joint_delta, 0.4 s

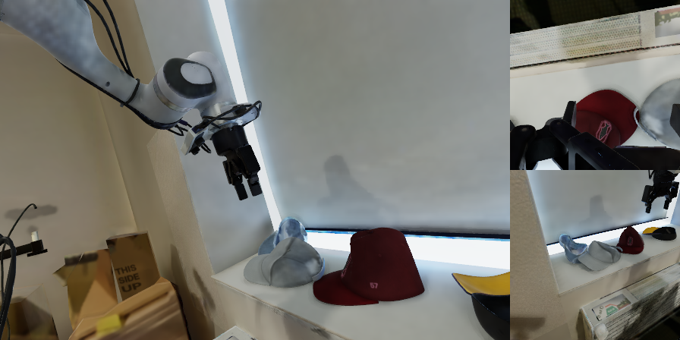R joints -8 -11 -1 -133 -6 123 23, 476 -88 283, 1 -9 -100, 49 87 -8, 87. Camera 36 -453 323, 80 60 3, 59 -76 -27

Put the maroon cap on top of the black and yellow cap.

R479610494587454530607500
